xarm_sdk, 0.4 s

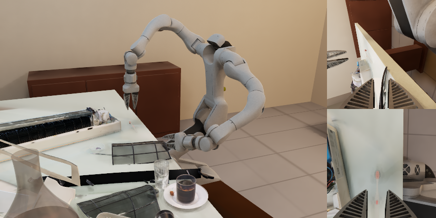R 516 -155 128, 0 -11 -99, -100 -2 0, 35. L 416 212 36, 39 -87 -29, 4 33 -94, 26. Camera 963 1684 803, -32 -88 -34, -94 34 0
right.set_servo_cartesian([516.4, -155.0, 128.3, 179.9, -6.2, -88.8])
right.set_gripper_position(249)
left.set_servo_cartesian([416.0, 212.1, 35.5, -107.3, 9.7, -159.1])
left.set_gripper_position(187)

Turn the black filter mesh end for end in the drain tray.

right.set_servo_cartesian([516.4, -155.2, 128.2, 179.9, -6.2, -88.8])
right.set_gripper_position(257)
left.set_servo_cartesian([434.1, 205.3, 36.6, -107.1, 9.6, -160.8])
left.set_gripper_position(196)
